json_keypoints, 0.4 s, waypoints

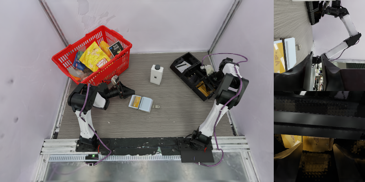R 380 -486 32, 21 17 -96, 61 -79 -1, 65. L 316 63 106, 36 -93 -6, 0 -7 100, 19. Camera -171 10 952, 50 2 -86, -1 -100 -3
{"right": {"points": [354.9, -506.3, 147.9, 353.6, -451.8, 32.8, 405.7, -519.5, 31.8]}, "left": {"points": [272.9, 174.4, 114.0, 316.1, 61.4, 126.1, 316.3, 64.1, 86.8]}}

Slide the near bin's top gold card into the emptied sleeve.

{"right": {"points": [353.3, -506.6, 135.0, 350.7, -451.4, 20.1, 404.2, -519.3, 18.8]}, "left": {"points": [273.1, 174.5, 113.9, 316.1, 61.4, 126.1, 316.3, 64.1, 86.6]}}
